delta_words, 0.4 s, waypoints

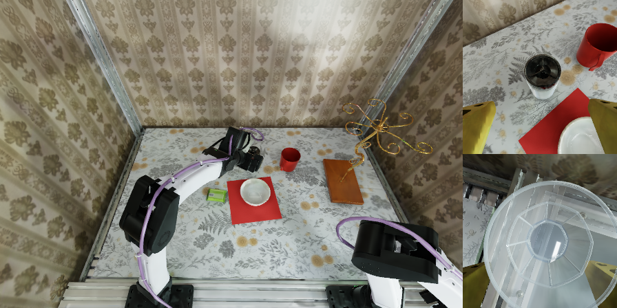R 576 744 22, 42 89 19, 31 5 -95, 92. L 48 649 520, 38 68 63, 85 1 -52, 92. Camera 811, -1 78 63, 100 1 0

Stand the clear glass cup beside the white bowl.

R right 14 up 2 near 9 tipnear 2 cw 1 tipright 3 open 1 L down 2 tipaway 0 open 1
